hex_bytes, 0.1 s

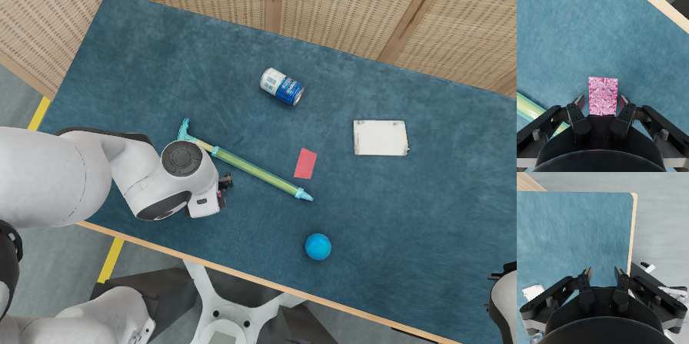R 472 703 -80, 0 100 -1, -29 -1 -96, 48. L -133 892 164, 1 100 1, -97 1 -23, 69. Camera 905, 0 97 23, 100 0 0

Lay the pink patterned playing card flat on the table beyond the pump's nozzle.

8008008008008008006F280080080080580A7FC5F8
